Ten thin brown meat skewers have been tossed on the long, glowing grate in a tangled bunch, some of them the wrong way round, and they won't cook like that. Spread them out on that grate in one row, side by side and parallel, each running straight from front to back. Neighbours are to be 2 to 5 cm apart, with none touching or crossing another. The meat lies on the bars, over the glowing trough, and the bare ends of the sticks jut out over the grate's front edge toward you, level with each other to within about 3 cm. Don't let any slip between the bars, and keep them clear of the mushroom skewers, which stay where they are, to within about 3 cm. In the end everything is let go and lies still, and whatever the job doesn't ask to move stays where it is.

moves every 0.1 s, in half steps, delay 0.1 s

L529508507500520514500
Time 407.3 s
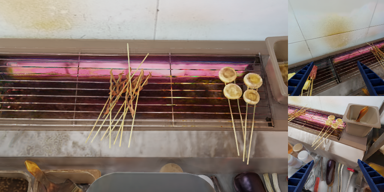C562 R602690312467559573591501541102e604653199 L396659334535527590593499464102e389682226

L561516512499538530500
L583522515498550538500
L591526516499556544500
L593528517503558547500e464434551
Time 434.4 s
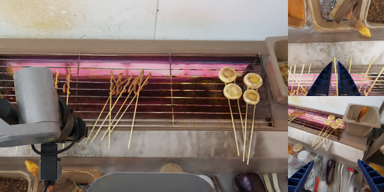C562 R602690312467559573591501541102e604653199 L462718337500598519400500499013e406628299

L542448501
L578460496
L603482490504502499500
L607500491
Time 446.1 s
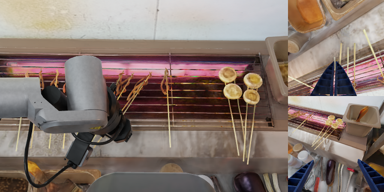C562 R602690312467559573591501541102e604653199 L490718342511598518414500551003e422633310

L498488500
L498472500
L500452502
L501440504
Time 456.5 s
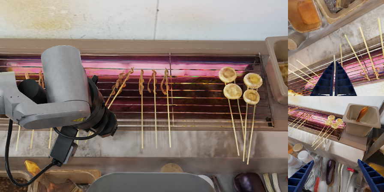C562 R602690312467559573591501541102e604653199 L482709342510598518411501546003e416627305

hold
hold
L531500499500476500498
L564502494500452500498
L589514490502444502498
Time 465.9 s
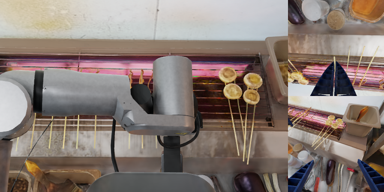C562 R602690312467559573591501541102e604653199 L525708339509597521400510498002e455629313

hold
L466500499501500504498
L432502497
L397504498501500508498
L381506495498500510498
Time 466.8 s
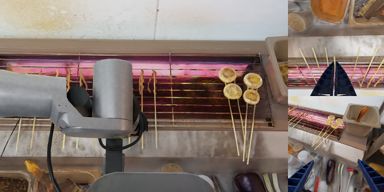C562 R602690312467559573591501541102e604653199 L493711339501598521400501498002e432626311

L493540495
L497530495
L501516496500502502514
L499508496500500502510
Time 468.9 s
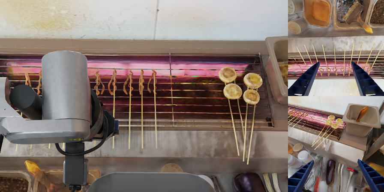C562 R602690312467559573591501541102e604653199 L479693329500598521400500498074e416616299

hold
hold
hold
hold
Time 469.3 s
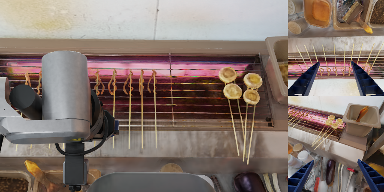C562 R602690312467559573591501541102e604653199 L479692329500598521400500499074e416616299

hold
hold
hold
hold
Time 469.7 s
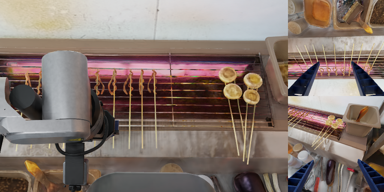C562 R602690312467559573591501541102e604653199 L479692329500598521400500499074e416616299

hold
hold
hold
hold
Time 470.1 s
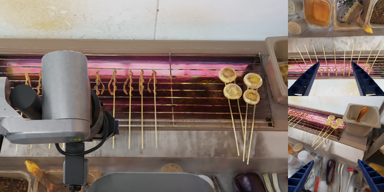C562 R602690312467559573591501541102e604653199 L479692329500598521400500499074e416616299

done
